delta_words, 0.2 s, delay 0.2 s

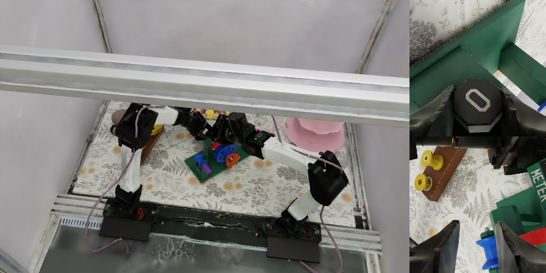R 23 1044 840, -54 44 72, 78 57 24, 31. L 22 1191 953, 63 73 24, 62 -67 41, 34. Camera 1262, 0 78 62, 100 0 0

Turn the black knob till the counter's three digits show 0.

R open 1 L right 1 up 11 away 2 tipaway 9 cw 2 tipright 15 close 11
